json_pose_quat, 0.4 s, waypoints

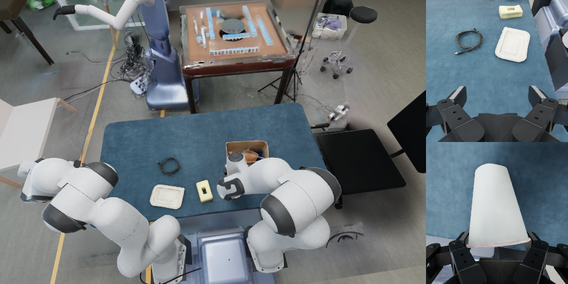R 236 -142 60, -23 -5 -97, 19 -98 0, 68. L 348 547 197, 1 -71 -71, -100 -2 0, 85. Camera -101 -3 1233, 50 -3 -86, -11 -99 -3
{"right": {"position": [0.236, -0.142, 0.060], "rotation": [0.012, 0.989, 0.094, -0.116], "gripper": 0.068}, "left": {"position": [0.348, 0.547, 0.197], "rotation": [0.269, 0.661, -0.645, 0.273], "gripper": 0.085}}

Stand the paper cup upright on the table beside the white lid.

{"right": {"position": [0.247, -0.139, 0.066], "rotation": [0.009, 0.991, 0.093, -0.092]}, "left": {"rotation": [0.269, 0.660, -0.646, 0.274]}}
